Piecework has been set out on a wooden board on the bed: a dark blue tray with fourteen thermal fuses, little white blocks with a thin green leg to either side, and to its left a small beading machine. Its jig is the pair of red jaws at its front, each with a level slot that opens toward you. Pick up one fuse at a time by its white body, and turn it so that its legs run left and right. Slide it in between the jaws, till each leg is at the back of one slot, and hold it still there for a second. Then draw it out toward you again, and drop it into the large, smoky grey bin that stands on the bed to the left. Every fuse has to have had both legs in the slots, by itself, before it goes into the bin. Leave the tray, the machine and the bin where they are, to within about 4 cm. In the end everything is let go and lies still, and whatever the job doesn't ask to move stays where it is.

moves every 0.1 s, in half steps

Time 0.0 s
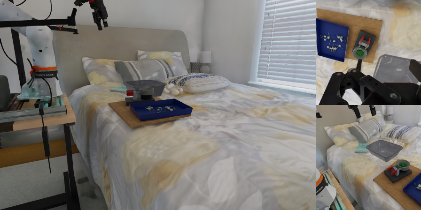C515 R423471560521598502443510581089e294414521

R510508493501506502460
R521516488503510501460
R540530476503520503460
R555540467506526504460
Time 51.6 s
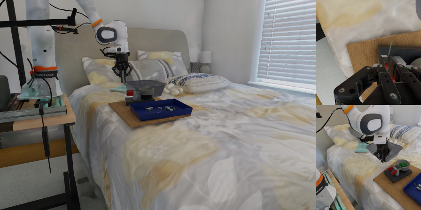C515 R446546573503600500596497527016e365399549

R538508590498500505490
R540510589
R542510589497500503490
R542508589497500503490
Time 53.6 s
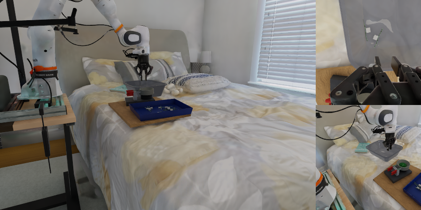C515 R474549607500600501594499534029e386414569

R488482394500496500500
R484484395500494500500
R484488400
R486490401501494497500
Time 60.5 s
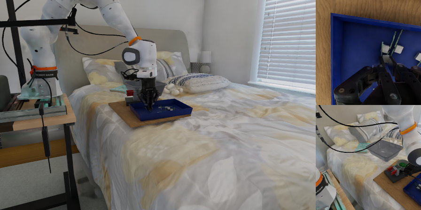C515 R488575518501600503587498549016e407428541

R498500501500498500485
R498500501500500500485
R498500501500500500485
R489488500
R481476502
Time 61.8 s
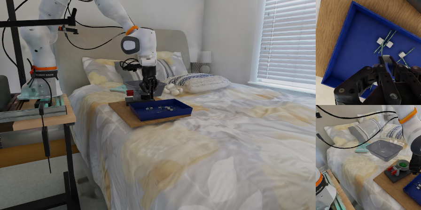C515 R489560519504600503561495579015e400419539

R468490497495364502490
R474490496496360500490
R477486497495360498490
R479484496495358498490
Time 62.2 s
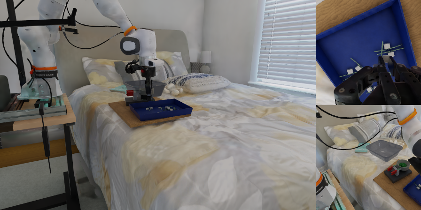C515 R488561519502600504495496600015e399419534

R462482504495386498490
R445482514496414500490
R427480522496432500490
R416478527497438499490
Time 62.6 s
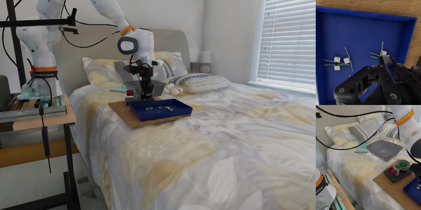C515 R483561522501600505451496587015e397417531

R409478527497438497490
R407476526497440497490
R405476523497440497490
R405476523497442497490
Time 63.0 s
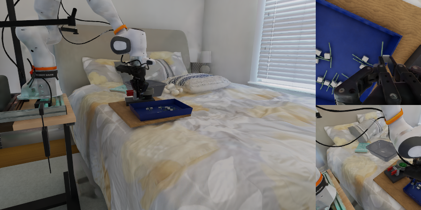C515 R473561527500600507428495569015e392413530

R407476522496442495490
R407476522496442495490
R408476524496442495490
R409476523496440495490
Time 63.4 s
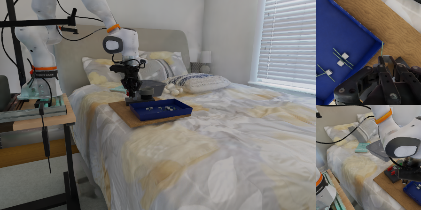C515 R462560532500600508411496545015e386408531

R409478523496440495490
R410478520496442495490
R413478526495442494490
R418480532497442493490
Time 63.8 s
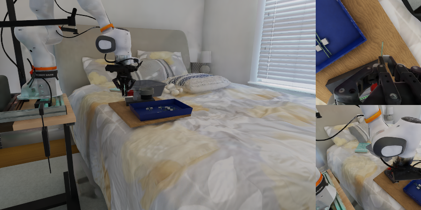C515 R451560536499600508402498517015e380405532

R429482543497442493490
R440484551498444495490
R453488561498448495490
R464490562498454495490
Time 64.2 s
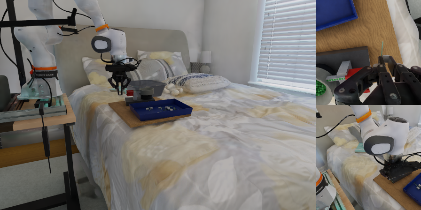C515 R444560545498600508401499489015e377403534

R474490545498468495490
R485492540498482495490
R492492536497490497490
R497494537497496497490
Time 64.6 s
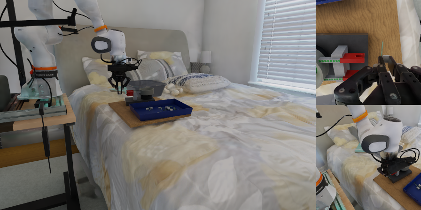C515 R443560552499600509402501478015e377403536

R498494534
R506496524
R511496515
R517498508
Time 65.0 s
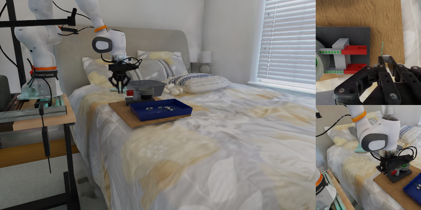C515 R443560555499600509403501477015e377403537

R522498505
R518500505
R512502503
R507502501
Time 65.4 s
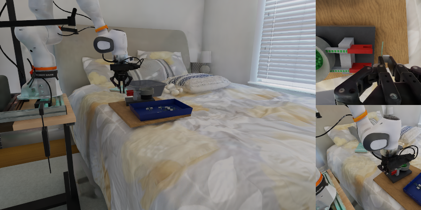C515 R445559556500600509403502478015e378403537

hold
hold
R504502498
R505504502
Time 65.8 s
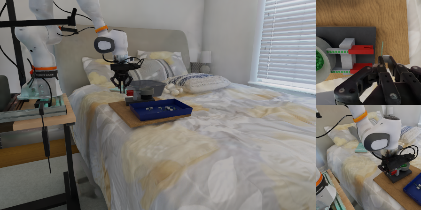C515 R446560556500600508402502478015e378404537

R505504502
R505504502
R504502500
hold
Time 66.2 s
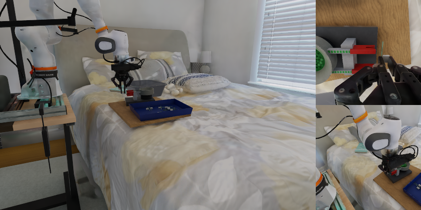C515 R446560557500600508402502478015e379404537

hold
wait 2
R503502501
R508504503499498498490
R513504505
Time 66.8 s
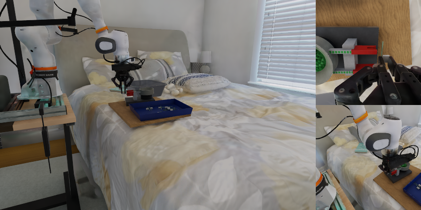C515 R447560557500600507403502478015e380404537

R518502505
R520502506
R522502505
R521502504
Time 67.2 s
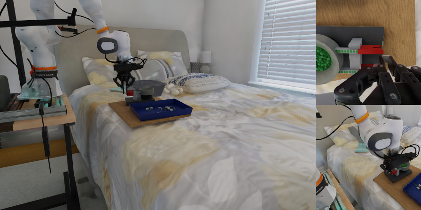C515 R450560558501600507403503477015e381405537

R520502504
R517502503
R512500503
R511500504
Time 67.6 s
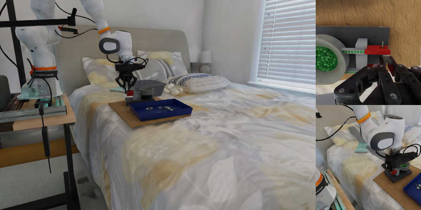C515 R453561558502600507403503477015e383406537

R507500501
hold
hold
hold
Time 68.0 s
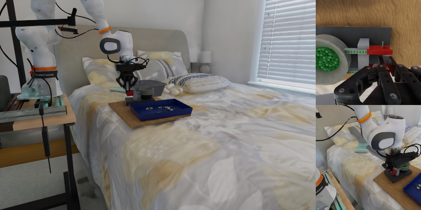C515 R453561558501600507403503477015e383406537

hold
hold
hold
hold
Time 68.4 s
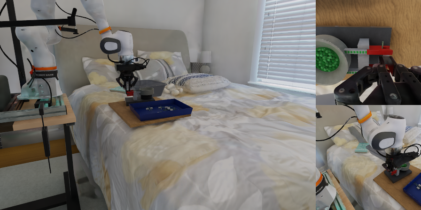C515 R453561558501600507403502477015e383406537

hold
hold
hold
hold
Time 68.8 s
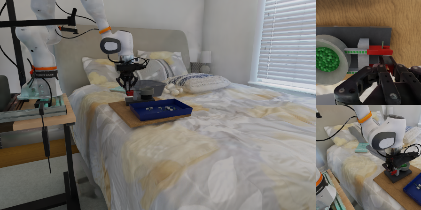C515 R453561558501600507403502477015e383406537

hold
hold
hold
R488500499
R476502495
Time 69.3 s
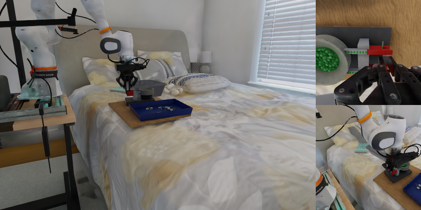C515 R453561558501600507403502477015e383406537

R457502491
R440502487
R418496482
R399492479
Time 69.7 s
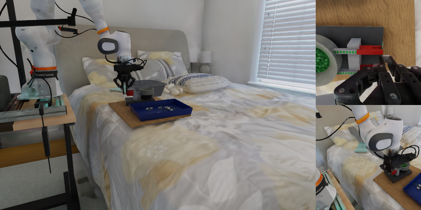C515 R447562557499600507403500477015e381405538

R407464487
R428432495
R461410511498508495490
R480402520496514495490
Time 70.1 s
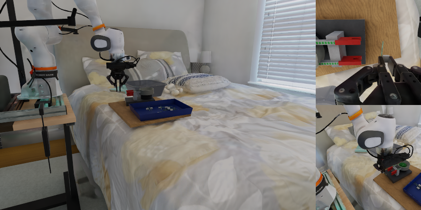C515 R439556559498600508402500480015e372401540

R502422539494520496490
R516446556495526498490
R524468568496528500490
R534484577496528502490
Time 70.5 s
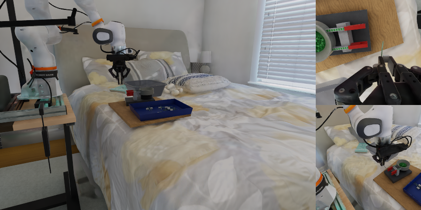C515 R442548567500600505400501492015e365398545

R540494581498528501490
R545500581499526503490
R546506584501526502490
R550506587502528504490
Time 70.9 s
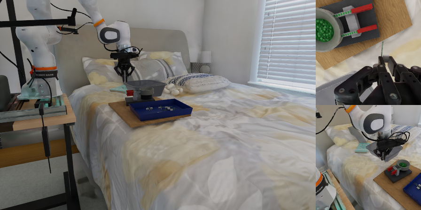C515 R448546579501600503400501505015e370400545

R549506585502528504490
R551506585500528504490
R554506586499528503490
R554506581499526503490
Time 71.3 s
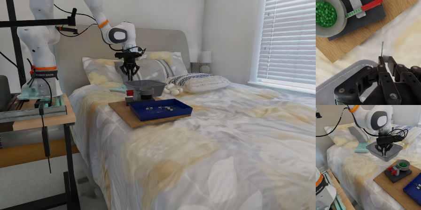C515 R455546592501600502402501519015e377403547

R555510583499526503490
R555512585499528503490
R555512583499526503490
R552516582499526503490
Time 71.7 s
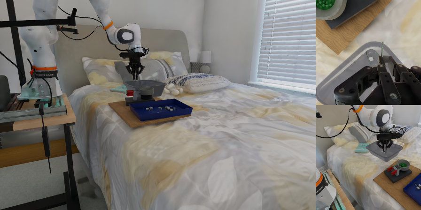C515 R461546604501600501405500532015e385408550

R551520580499526503490
R549522576499524503514
R549524575499520503514
R541514539501518502514
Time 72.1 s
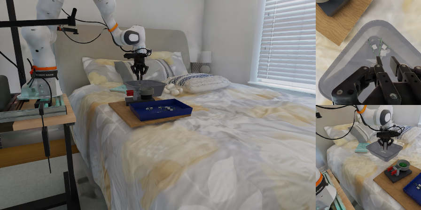C515 R467548614500600500410500543027e391413555

R535504504501518502500
R533494466500522500500
R530484440500526500500
R530482425503532501500
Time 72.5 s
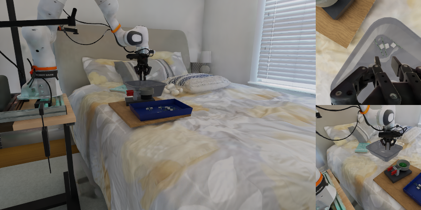C515 R473549610501600499415501553029e394415555

R526480416504534500500
R523480413504536500500
R519482410504536500500
R514486413507538501500
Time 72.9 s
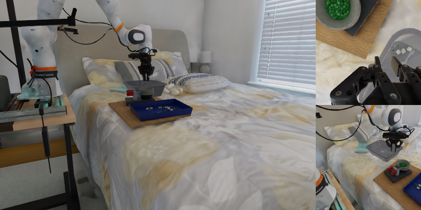C515 R480548597502600498426502567029e394414552

R510490414507538501500
R510492414507538501500
R512492414506538499500
R512492418508536499500
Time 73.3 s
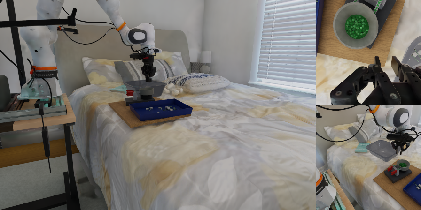C515 R484548583501600498439502579029e394414548

R513492417508536499500
R515492417510538498500
R517492420509538496500
R521494420509538496507
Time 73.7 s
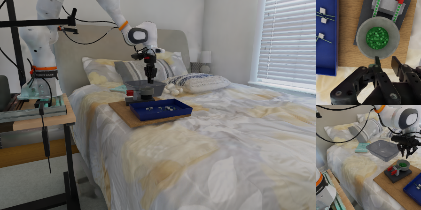C515 R488548569501600498455502589030e394414545

R523494420509538496507
R525494423509536496505
R529496422509538496500
R533500422509538496500
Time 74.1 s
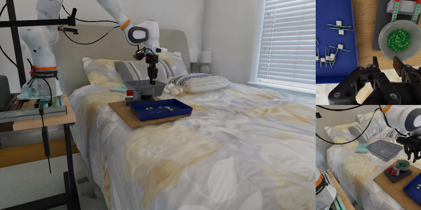C515 R492547555502600499472502596036e394414542

R532504424509538496500
R534514424509538496500
R534526424510538498500
R535532427510536498500
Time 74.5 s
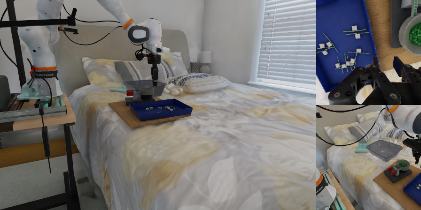C515 R495547542502600499490501599036e396415539

R535544427510538498500
R538550428509538496500
R537554431509538496500
R539556441509534496500
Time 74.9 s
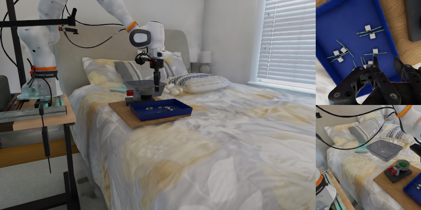C515 R499553530502600499508500600036e400420536

R537554451509532496500
R538548461508528494500
R537544479506522495500
R534540493506516495500
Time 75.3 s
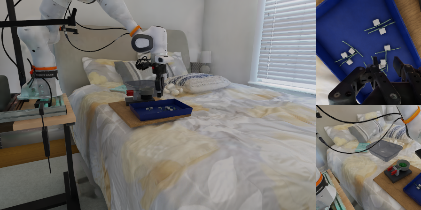C515 R502559524503600500519500598036e405425534

R532536503507512497500
R529530507507508497500
R526528508507508497500
R522524510507508497500
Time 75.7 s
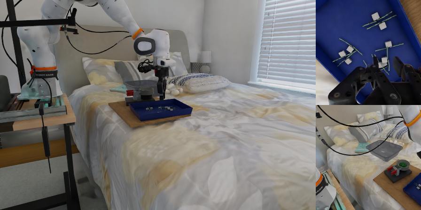C515 R506562523503600500523500597036e407428533

R516520511507506497500
R512514508507504497500
R508512508507504497500
R508508508507504497500
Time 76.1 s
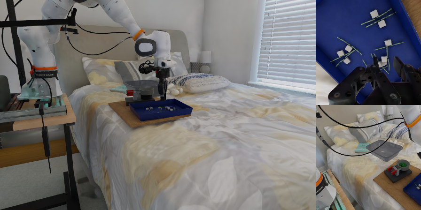C515 R507563523503600500523499597036e409430533

R508512508505504498500
R510516509505504498500
R510518507505502498500
R510518507
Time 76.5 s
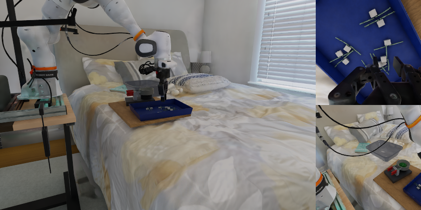C515 R507564524503600501524499597036e409431533

R510514507
R509510505
R507506506
R507506506
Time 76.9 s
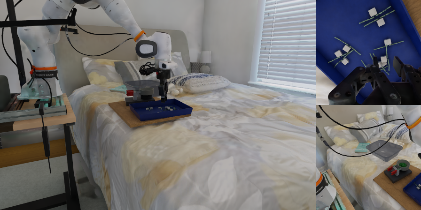C515 R508565524503600501525498597036e410431533

R505506506
R504506505
R502504504
hold
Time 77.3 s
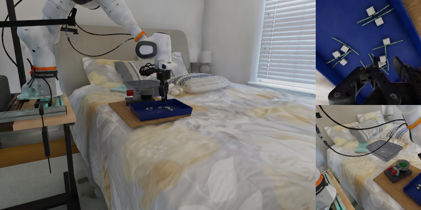C515 R508566524504600502525497597036e410432533

hold
hold
hold
hold
